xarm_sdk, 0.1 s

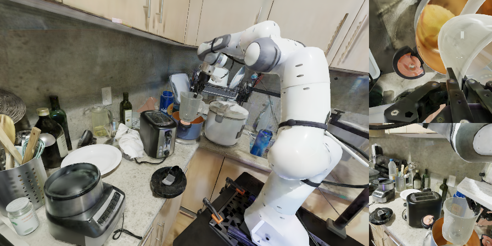R 657 -280 272, 15 16 -98, -20 97 12, 7. Camera 31 523 523, 59 -69 -42, -70 -69 16
arm.set_servo_cartesian([657.1, -280.0, 271.6, 172.8, 10.4, -169.6])
arm.set_gripper_position(73)

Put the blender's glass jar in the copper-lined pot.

arm.set_servo_cartesian([657.0, -277.8, 211.3, 173.0, 10.9, -169.2])
arm.set_gripper_position(1)
